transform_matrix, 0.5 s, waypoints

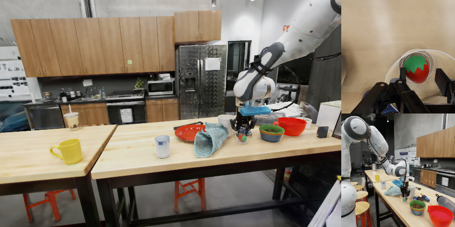R 454 -147 43, 0 0 -100, 52 85 0, 48. Camera 33 623 421, 78 -55 -28, -59 -81 -5
matrix: -0.852 0.523 -0.001 0.454 0.523 0.852 -0.001 -0.147 0.000 -0.001 -1.000 0.043; gripper: 0.048

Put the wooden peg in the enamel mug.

matrix: -0.831 0.556 -0.001 0.440 0.556 0.831 0.000 -0.164 0.001 -0.001 -1.000 0.090
